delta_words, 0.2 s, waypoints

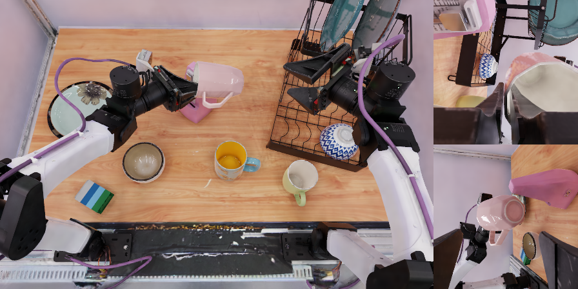R 179 523 371, -63 22 75, 31 95 -3, 85. L -35 600 395, 76 23 61, 21 -97 11, 7. Camera 819, 2 93 37, 100 -2 0

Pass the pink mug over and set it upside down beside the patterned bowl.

R left 47 up 47 away 7 tipnear 1 ccw 4 tipleft 13 open 1 L right 4 up 71 near 4 tipaway 5 cw 4 tipright 17 close 7
